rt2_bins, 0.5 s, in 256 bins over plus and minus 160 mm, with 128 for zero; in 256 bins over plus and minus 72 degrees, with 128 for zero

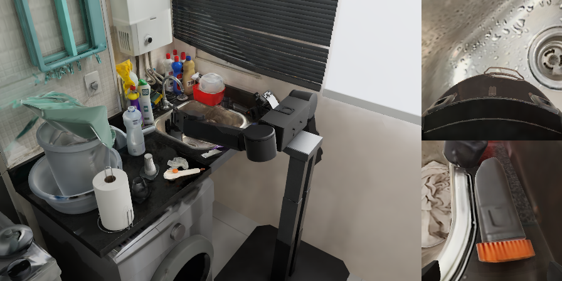R 369 -379 24, 87 -25 -43, -22 -97 12, 70. L 671 -44 -65, 40 -25 -88, -68 -72 -11, 74. Camera -546 1276 1097, 49 -67 -56, -81 -59 0

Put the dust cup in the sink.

0 128 128 128 128 128 128 75 129 126 123 128 128 128 1
